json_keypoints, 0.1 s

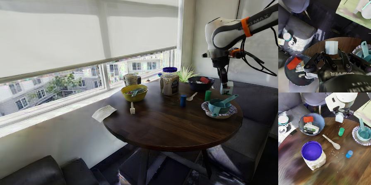R 503 -210 89, -22 -18 -96, -44 89 -7, 52. Camera 295 642 374, 68 -63 -37, -70 -71 -7
{"arm": {"points": [529.9, -188.1, 204.0, 519.0, -242.2, 91.6, 487.2, -178.3, 86.7]}}

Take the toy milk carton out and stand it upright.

{"arm": {"points": [519.2, -177.7, 198.8, 500.9, -216.5, 85.6, 486.1, -188.3, 82.8]}}
